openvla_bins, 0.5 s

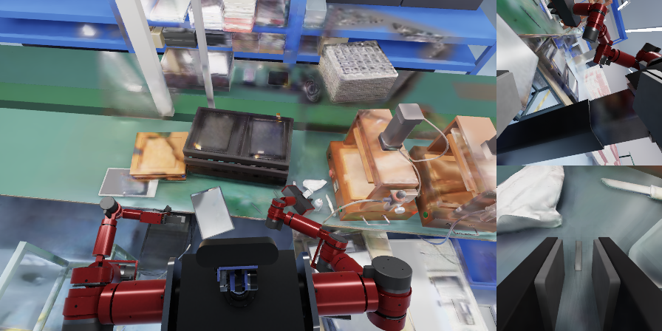R 295 164 1360, 61 3 79, 55 71 -45, 18. L -293 234 1186, 99 12 2, 4 -14 -99, 78. Camera 1253, 0 -54 -84

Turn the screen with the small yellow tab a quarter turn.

114 125 102 128 129 128 91 128 128 128 128 128 128 254
